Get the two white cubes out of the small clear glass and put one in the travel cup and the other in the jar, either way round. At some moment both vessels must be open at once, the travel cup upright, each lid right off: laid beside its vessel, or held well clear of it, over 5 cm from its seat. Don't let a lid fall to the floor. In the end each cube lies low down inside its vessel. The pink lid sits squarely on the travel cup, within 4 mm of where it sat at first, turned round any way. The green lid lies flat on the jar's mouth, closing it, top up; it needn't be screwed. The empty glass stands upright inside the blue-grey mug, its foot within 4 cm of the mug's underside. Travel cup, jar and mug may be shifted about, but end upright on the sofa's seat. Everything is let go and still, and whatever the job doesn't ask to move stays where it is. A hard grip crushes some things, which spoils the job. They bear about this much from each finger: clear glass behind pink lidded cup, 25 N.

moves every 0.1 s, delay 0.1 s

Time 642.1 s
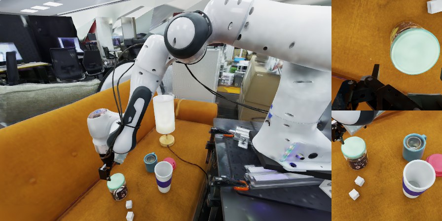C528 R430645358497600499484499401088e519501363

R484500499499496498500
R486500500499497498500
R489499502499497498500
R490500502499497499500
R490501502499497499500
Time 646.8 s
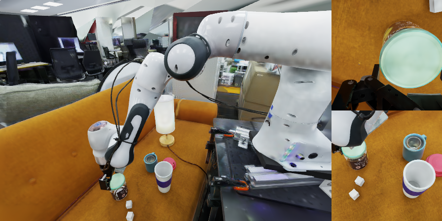C528 R429657354496600499489498401088e518514357

R498501500
R498501500
R498501500
R498501500
R498501500
R498501500
R498501500
R498501500
R498501500
R499502500
R499502500
R500502499
R500502499
R500502499500500500481
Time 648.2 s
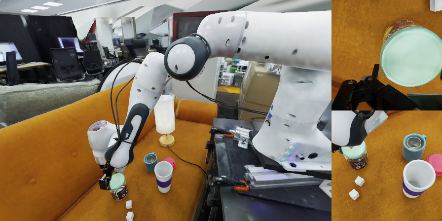C528 R429657355496600499489498401088e518514357

R500502499500500500481
R499501499500500500484
R500502499500500500485
R500501500500500500485
R501501500500500500485
R501501500
R501501500
R501501500
R501501500
R501497500
R501493500
R501484500
R501474499
R505469497
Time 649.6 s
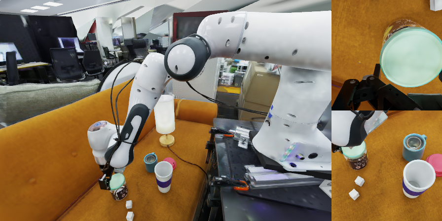C528 R428657355496600499489498401085e518513357

R510465495500499499490
R525466489
R539470484500498499490
R538475487
R545480488
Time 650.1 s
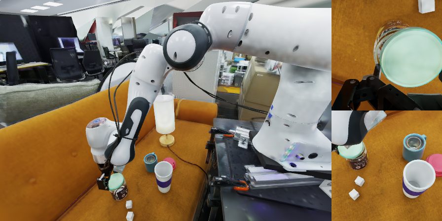C528 R431651350495600497490497401085e517506357

R549482488502498499490
R553483486503498499490
R543483490503498499490
R542487489503498499490
R541492488502498499490
